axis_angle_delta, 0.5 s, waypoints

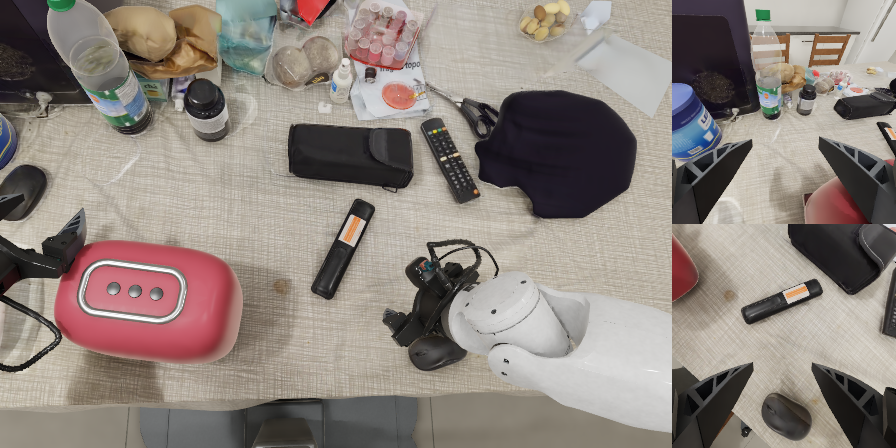R 255 -189 108, 28 22 -94, 63 -78 0, 70. L 363 302 211, 79 -24 -57, -27 -96 3, 90. Camera 154 0 847, 29 -10 -95, -3 -99 10

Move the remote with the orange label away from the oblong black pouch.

right position: 2.5 3.6 -0.3; rotation: 0.00 0.02 -1.00 32.7; gripper: 7.0
